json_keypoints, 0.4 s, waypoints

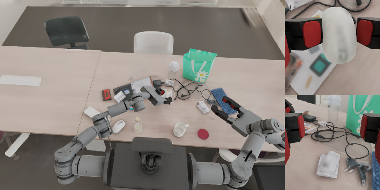R 550 -522 194, 76 63 -18, 64 -77 4, 106. L 675 -126 88, 49 -52 -70, -77 -64 -7, 28. Camera -147 21 1364, 53 3 -84, 6 -100 0
{"right": {"points": [459.2, -597.3, 215.8, 509.9, -473.8, 191.9, 590.7, -570.4, 196.5]}, "left": {"points": [615.4, -63.7, 171.3, 656.4, -141.4, 86.2, 693.1, -110.9, 89.4]}}

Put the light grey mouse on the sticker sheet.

{"right": {"points": [459.8, -595.8, 213.3, 510.6, -472.5, 189.2, 591.2, -569.1, 193.4]}, "left": {"points": [620.2, -97.4, 142.4, 659.7, -182.2, 64.9, 690.6, -159.6, 65.3]}}
